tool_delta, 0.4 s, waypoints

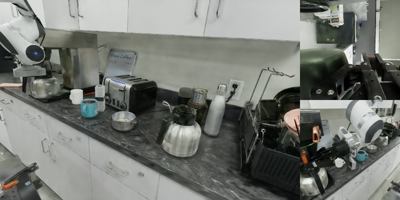R -746 134 872, -76 18 62, -64 -1 -77, 16. Camera 396, 3 34 94, 100 -9 0

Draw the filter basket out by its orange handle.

R499507497500499499484
